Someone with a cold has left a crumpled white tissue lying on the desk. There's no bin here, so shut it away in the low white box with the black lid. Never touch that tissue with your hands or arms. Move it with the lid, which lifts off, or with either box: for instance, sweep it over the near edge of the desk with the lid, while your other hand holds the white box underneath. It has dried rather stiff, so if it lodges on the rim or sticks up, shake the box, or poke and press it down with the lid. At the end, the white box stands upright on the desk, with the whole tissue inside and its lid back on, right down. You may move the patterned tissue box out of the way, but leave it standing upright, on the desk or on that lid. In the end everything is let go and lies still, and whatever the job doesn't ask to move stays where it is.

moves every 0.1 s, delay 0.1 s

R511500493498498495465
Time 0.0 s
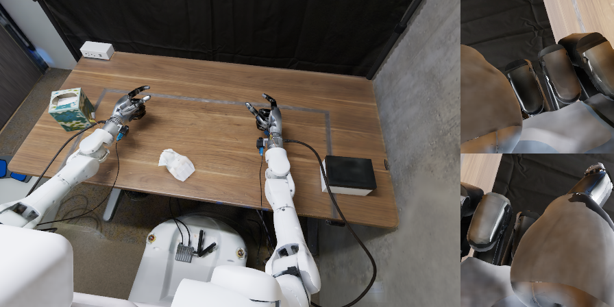C560 R523683413426491566440465428095e538657262 L422683423591482538473544585095e363658288

R523501485497497491465
R532500481496496488486
R529501480496495488500
R529500481496496488500
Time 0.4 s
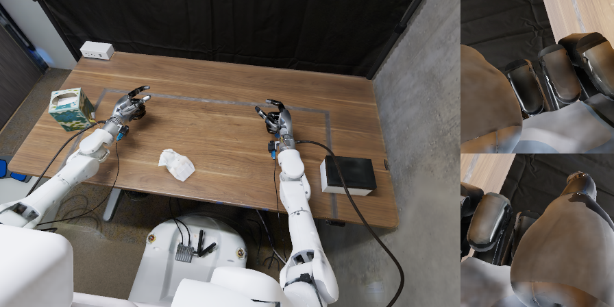C560 R532683407422504563439469427057e546653258 L422683423591482538473544585095e363658288

R529501481496496488500
R529502481496496488500
R530502481496496488500
R530502481495496488500
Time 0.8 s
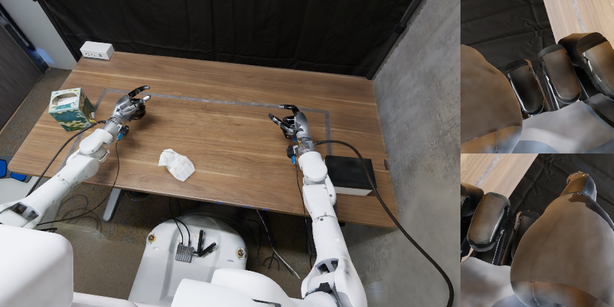C560 R544684399421521557439476425057e555646253 L422683423591482538473544585095e363658288

R531502481495496487500
R530501481496496488500
R530502481496495488500
R532503480496495488500
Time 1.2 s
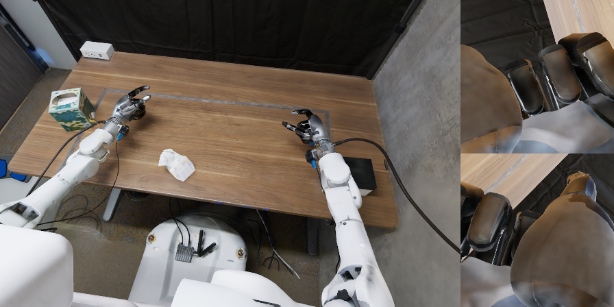C560 R556685392422538551440482422057e562638249 L422683423591482538473544585095e363658288

R533502481496496488500
R532502480496497488500
R532502480495496487500
R531502481495496488500
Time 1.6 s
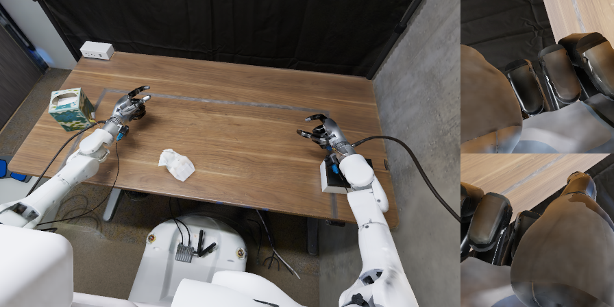C560 R569685384427554543443487419057e567630247 L422683423591482538473544585095e363658288

R531501481496496488500
R531502480496496487500
R530502481496496488500
R530501481496496488500
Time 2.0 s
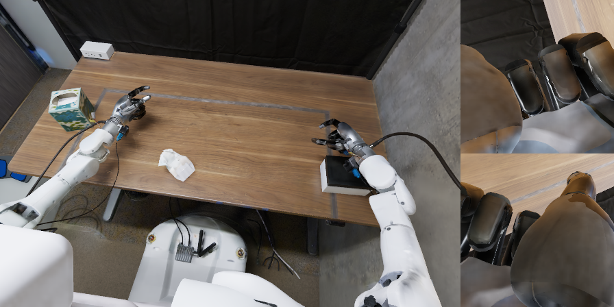C560 R581686377436568535446492416057e571623246 L422683423591482538473544585095e363658288

R532501480495496487500e502493497
R529501482495496488500e501497497
R529498483497497489500
R532497482496496487500
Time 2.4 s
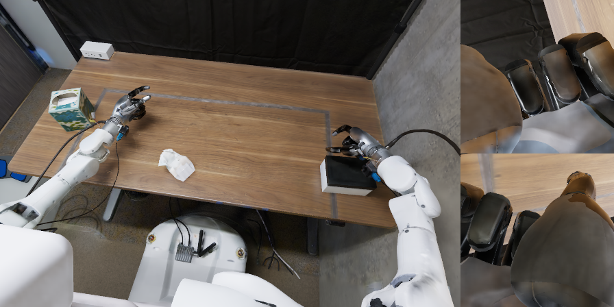C560 R592687369447581526450496413057e572620245 L422683423591482538473544585095e363658288

R528500483496496488500
R527500483496496488500
R528502481495495486500e500498499
R525500485496497489500e499503498
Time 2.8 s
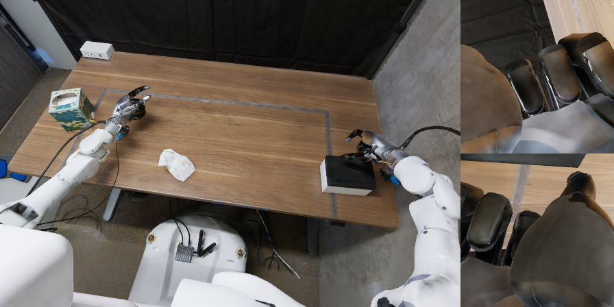C560 R603687362462591518456499410057e573615245 L422683423591482538473544585095e363658288

R524497486497497489500
R529496483496495485500
R521498487497496489500
R520501487496496489500e499502498
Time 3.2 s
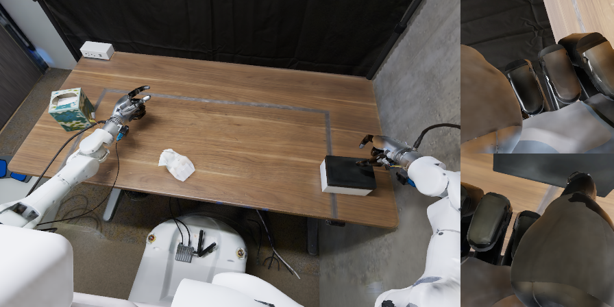C560 R613686356478597511461502408057e574613245 L422683423591482538473544585095e363658288

R522504483494495486500e499503497
R517497491498498491500
R515495495498497491500
R514500491496495489500
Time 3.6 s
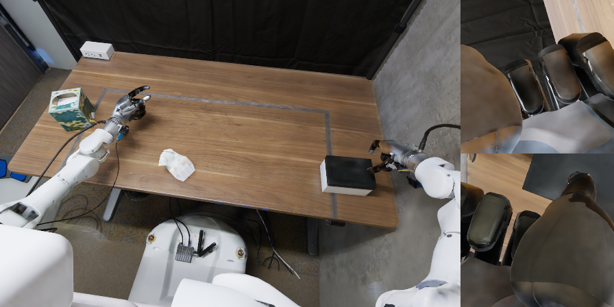C560 R621687351493600504466502406057e574613244 L422683423591482538473544585095e363658288

R513501491496496489500e499505496
R506502495498498494500e497513496
R503499499499498495500
R508495500499497492500
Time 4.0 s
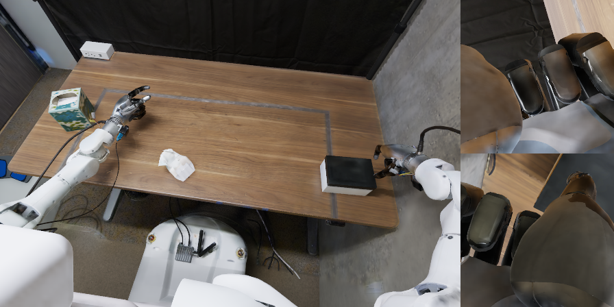C560 R626689347505600499470500404057e573614243 L422683423591482538473544585095e363658288

R507499498498497492500
R505502496497497493500e498510498
R504501497498497494500e497513499
R503498502499497494500
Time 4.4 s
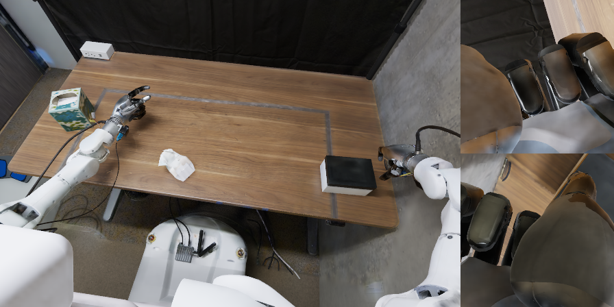C560 R629690345516599495474499403057e573615242 L422683423591482538473544585095e363658288

R506496503498497491500
R503500500498497494500
Re498507499
Re498508500
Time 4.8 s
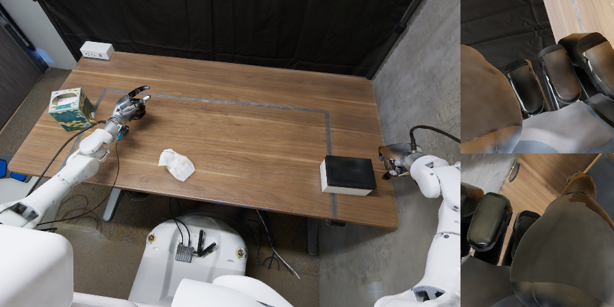C560 R630689345525597494478499402057e573616241 L422683423591482538473544585095e363658288

hold
R501497502
hold
hold
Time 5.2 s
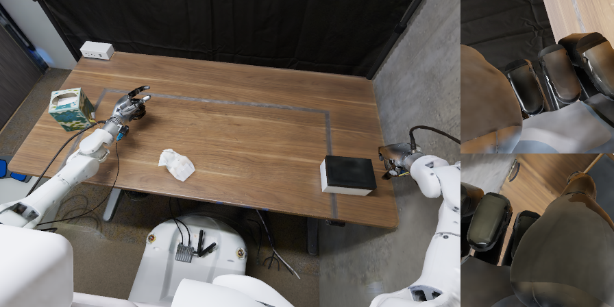C560 R630689346525597494478500402057e572618242 L422683423591482538473544585095e363658288

hold
R506510499 L506500494501503503465
R513520497 L512500488502505507465
R511528496 L519499480503508510487
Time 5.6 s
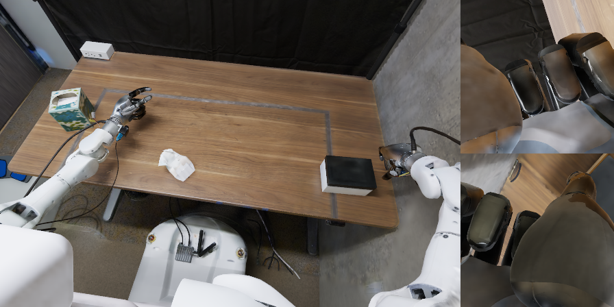C560 R632691346525597495479500402057e572618243 L423683421592485536473543586066e362657288

R506529497 L524498475503510512500
R495520500 L527498473503511513500
R489510501e496512493 L528496472504511514500
R483503503e495511487 L529496472504511514500
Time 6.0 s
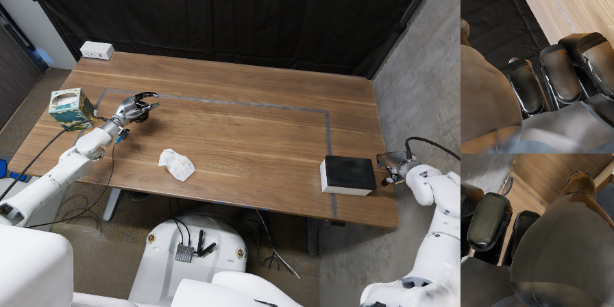C560 R633700345525597494478499402057e571621245 L431683412597501523478534591058e356654286

R481498504 L528495472504511513500
R475497503 L529496471503511513500
R471499503501500501500 L529497471503511513500
R479500502 L519497481502507508500
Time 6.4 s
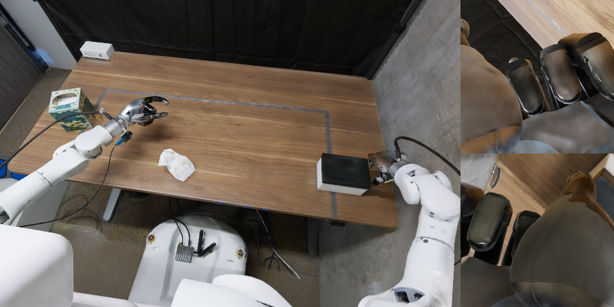C560 R626700345525597494477500403057e570624240 L442682402598520509486526595058e349650285

R476500502501500503500 L517497483502507507500
R468500502501500506500 L519499480503508510500
R469500503502499506500 L519497481503507508500
R470501502502499508500 L521497480502507507500
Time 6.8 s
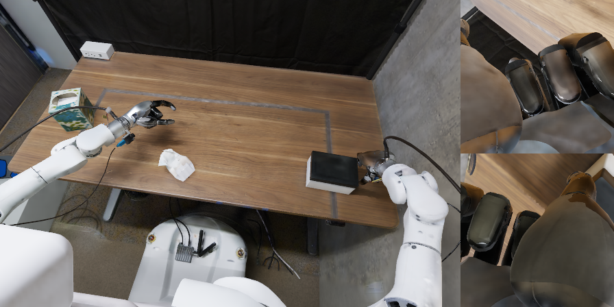C560 R615701346519598495477500403057e568627236 L448682395595531501492521597058e346647286

R467500502503500511500 L522501477502508510500
R470501502503500510500 L520499480502508509500
R470501502503500511500 L522498478503509509500
R467501502503500514500 L524502475504509511500
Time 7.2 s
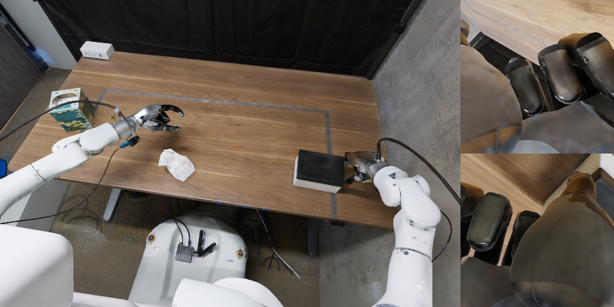C560 R603701347505600499476500403057e566631233 L456682387590543492500518598058e345645288

R475501502502499510500 L519500480502507507500
R478501502502500509500 L520501478502508508500
R473500502503500513500 L521505476503509511500
R478501501503500510500 L520501479502507508500
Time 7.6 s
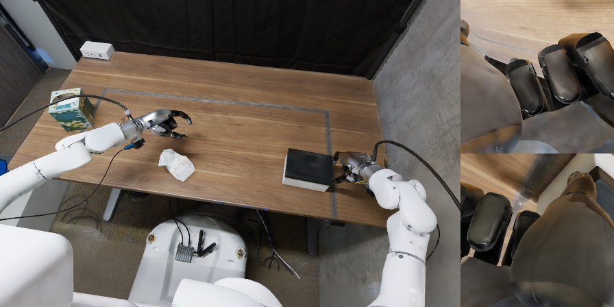C560 R593701348489599503476500403057e564634232 L463684379582556485508515599058e345643291

R478501501503500510500 L521502479502507508500
R470501501503500513500e496505496 L523506476503509511500
R477502500502500509500e497503497 L520502479502507507500
R476504500501500508500 L518502481502507507500
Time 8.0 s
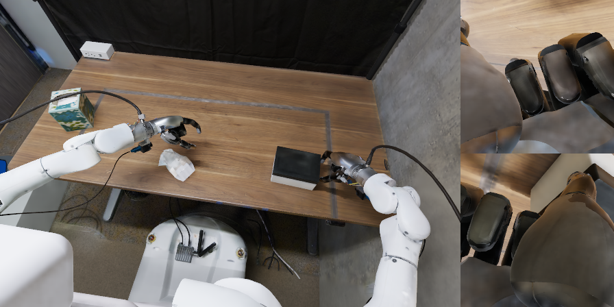C560 R583701349473596507476500403057e562636231 L471685371572567480516513598058e347643296

R467502502502500510500 L517507481502507509500
R466502501502499509500 L520505480502507508500
R466502500502500506500 L519506480502508508500
R464500501501500504500 L519508481502508510500
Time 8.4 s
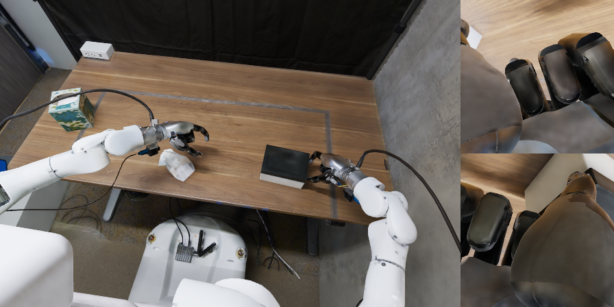C560 R572702349462592510475500403057e560640229 L477688365561575476523512597058e351643300

R464499502 L518507482502507509500
R468499502 L516507484502507507500
R471500501 L512509488502506507500
R475500501500500501500 L510508491501505507500
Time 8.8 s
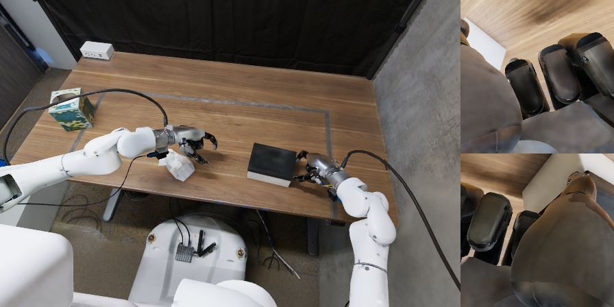C560 R560702350460591510475500403057e556643225 L483691359550583473531512594058e357643306

R479499501 L508507493501504505500
R484499500 L506505495501503504500
R486500500 L504506496501503504500
R489500500 L503505497501503503500
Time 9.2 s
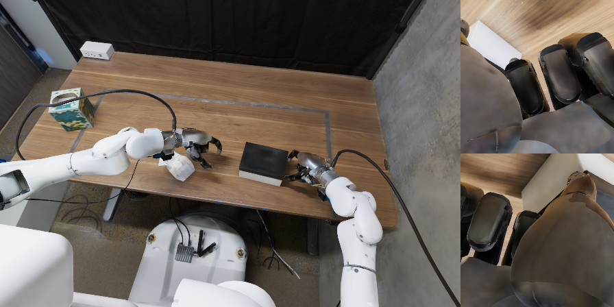C560 R553702350459591511474500403057e554644223 L486693356542586472535513593058e361643310

R489501500 L502505499500502503500
R490500500 L502504499500502503500
R490500500 L503503499501502503500
R490500499 L502504499501502503500
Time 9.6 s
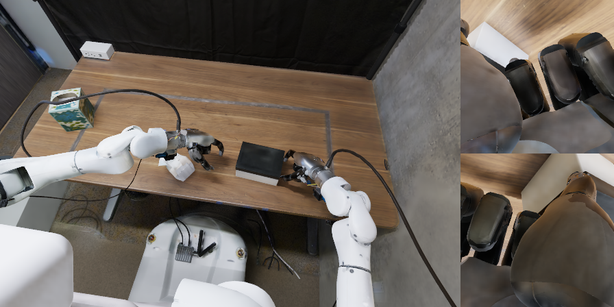C560 R550702351459591511474500403058e553645222 L487694356538588472538513592058e363642312

R493501499 L502503498
R496501499
R498501500
R498501500
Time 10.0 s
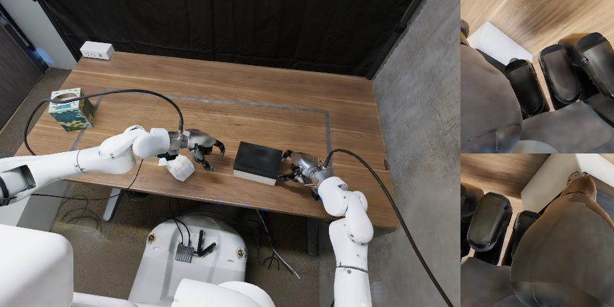C560 R548702350459591510474500403058e553645222 L488695355536589472539514591058e364642313

hold
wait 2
R506499504500501500500 L510507505
R514499508500503500500 L520513510500502500500
R512499510500503500500 L526515510
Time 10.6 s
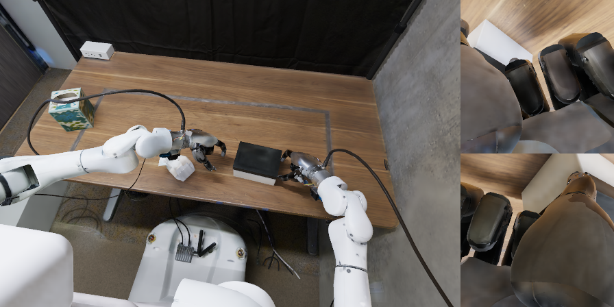C560 R549702351459591511474500403058e552645222 L491696356536589471539514591058e366642313

R505499509500503500500 L526514510500502500500
R496499506 L520508504
R491499504 L513504501
R489498504 L509501498
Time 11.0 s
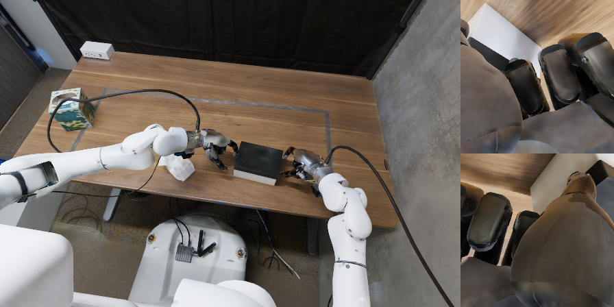C560 R550702354460591512470499404058e552646224 L500700359535589471541513590058e375644316

R487498504 L511500495
R484498494 L505500486499502500500
R480499485501500501500 L499500477499504499500
R474498474501501501500 L493500468499506499500
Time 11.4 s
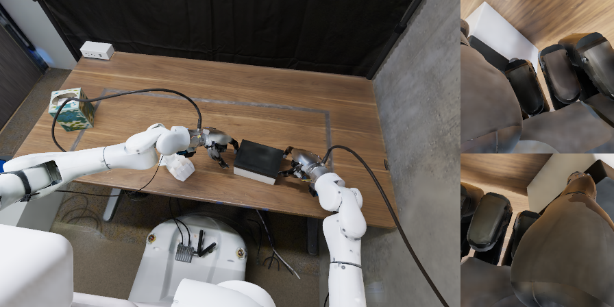C560 R548702353461591513468500405058e551647222 L500700360535590472539513591058e376644316

R471498469501502501500 L490499462499507499500
R474497473 L493499465498507499500
R474497473500501501500 L493498465498507498500
R473497470500502501500 L491498462498507498500
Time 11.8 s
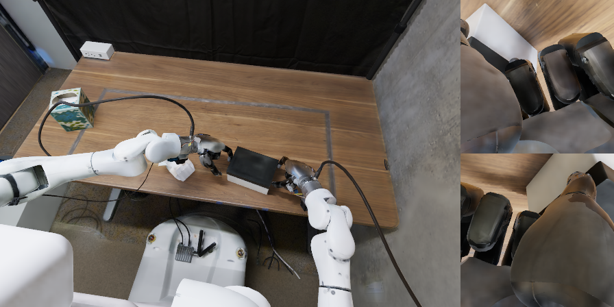C560 R542702343462591515463500407058e545646210 L494701353533590471544513589058e369643314

R474497473 L492497464498507499500
R474497473500501502500 L493497464499507499500
R472497470500502501500 L491497462499507498500
R475497474 L494497465498507498500
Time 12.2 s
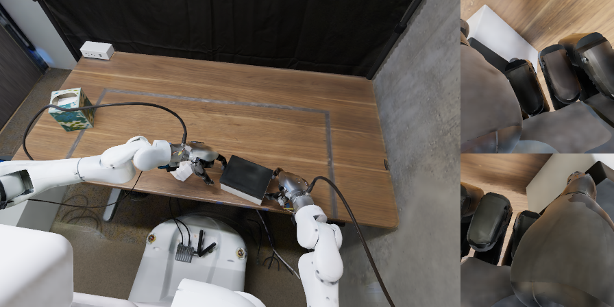C560 R536702332463591517459500409058e538644199 L488701344531590469548513587058e362643310

R478497479501500502500 L496497469498506498500
R478497481501501502500 L496497471499506498500
R482487488 L500486476499505498500
R487476497e503491493 L504475483498503499500
